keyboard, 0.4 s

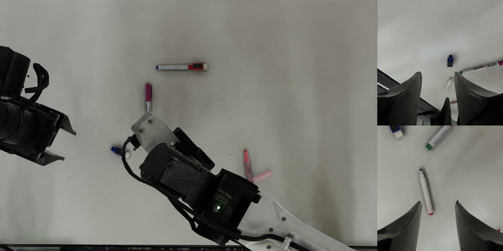R -26 670 49, -39 82 42, 69 -4 72, 43. L -239 628 85, 0 100 0, 38 -1 92, 41. Camera 736, 0 98 18, 100 0 0

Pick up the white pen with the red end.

R> a1 f7 w1 j1 L> a1 s1
